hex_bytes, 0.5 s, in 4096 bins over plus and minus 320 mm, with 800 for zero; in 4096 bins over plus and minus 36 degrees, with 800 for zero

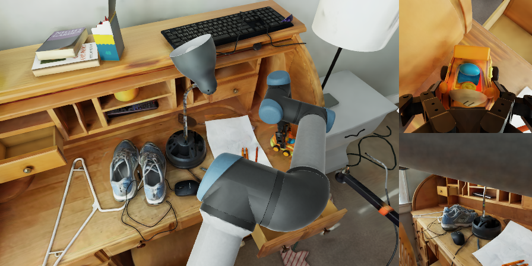R 358 814 655, 30 94 -17, -48 -1 -88, 72. Camera 876, 0 76 65, 100 -1 0

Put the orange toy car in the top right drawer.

8007FD80A800800800A10
